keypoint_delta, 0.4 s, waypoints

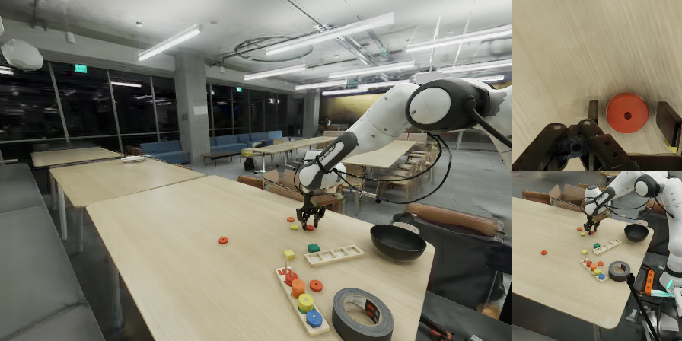R 239 474 829, 0 100 0, -93 0 -36, 53. Camera 488, 0 25 97, 100 1 0

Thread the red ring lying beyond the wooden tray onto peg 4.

R499500502496500497504500501
